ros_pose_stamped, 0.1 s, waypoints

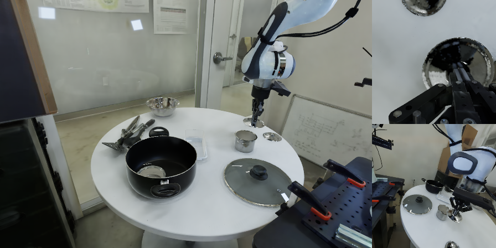R 560 -192 115, 2 0 -100, -77 64 -1, 2. Camera 42 555 515, 73 -51 -45, -56 -83 3
pose: {position: {x: 0.5604, y: -0.1916, z: 0.1149}, orientation: {x: -0.424, y: 0.906, z: -0.003, w: 0.010}}
gripper: {position: 0.0022}

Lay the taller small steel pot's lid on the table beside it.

pose: {position: {x: 0.5835, y: -0.2391, z: 0.1054}, orientation: {x: -0.341, y: 0.940, z: 0.000, w: -0.003}}
gripper: {position: 0.0000}
